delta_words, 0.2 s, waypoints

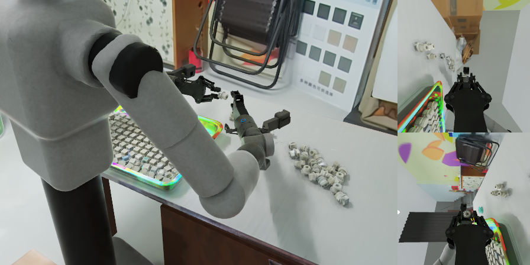R 110 631 1112, -15 3 99, 5 100 -3, 35. L 59 631 1156, 96 6 -29, 5 -100 -3, 18. Camera 777, 0 56 83, 100 0 0

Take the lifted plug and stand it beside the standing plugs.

R left 3 down 3 away 3 tipaway 1 cw 1 tipleft 3 open 1 L right 5 down 1 near 3 tipnear 2 cw 1 tipright 3 close 15
